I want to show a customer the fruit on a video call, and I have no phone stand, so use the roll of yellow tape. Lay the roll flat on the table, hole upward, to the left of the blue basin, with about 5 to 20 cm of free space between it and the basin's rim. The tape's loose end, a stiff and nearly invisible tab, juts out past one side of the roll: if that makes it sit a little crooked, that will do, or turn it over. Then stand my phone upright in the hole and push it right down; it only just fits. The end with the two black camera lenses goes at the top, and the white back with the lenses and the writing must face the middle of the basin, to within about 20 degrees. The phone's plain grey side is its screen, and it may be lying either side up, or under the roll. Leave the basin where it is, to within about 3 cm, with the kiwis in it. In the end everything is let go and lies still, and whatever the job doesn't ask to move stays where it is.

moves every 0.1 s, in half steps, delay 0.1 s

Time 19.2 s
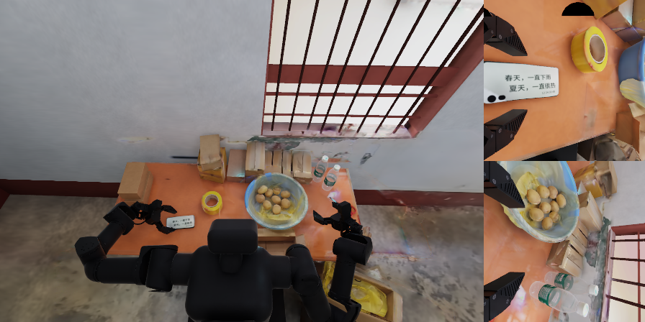C555 R599805392467558575592502539108e583787270 L410842386568573507510500401095e362755312

L487502504504498463500
L489504508506498463500
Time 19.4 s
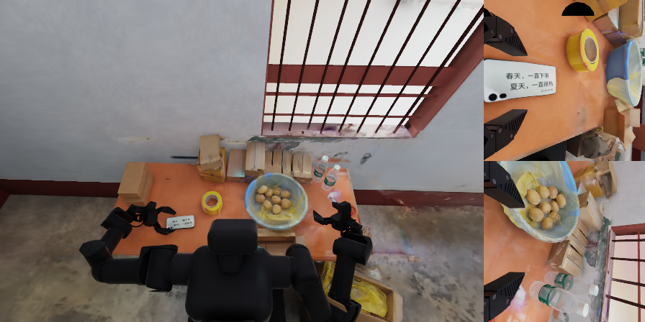C555 R599805392467558575592502539108e583787270 L410842385578563507509499400095e366763313

L487504510506496463500
L490504510503496480500
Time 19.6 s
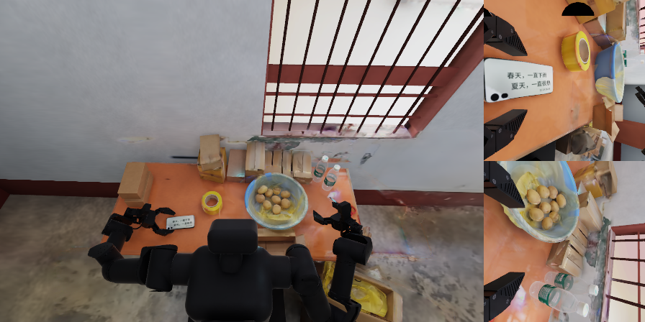C555 R599805392467558575592502539108e583787270 L410843384586551507509500400095e372772316

L491502514502496496500
L493494510
